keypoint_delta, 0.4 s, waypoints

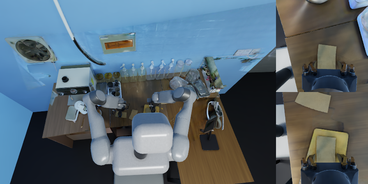R 158 1457 593, -8 100 0, -1 0 100, 71. L -164 1468 555, -8 100 2, 13 0 99, 71. Camera 1485, 1 87 49, 100 -1 0

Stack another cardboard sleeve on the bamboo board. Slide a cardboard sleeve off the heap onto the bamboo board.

R536468525502500496496499506 L518464500493501503547502494
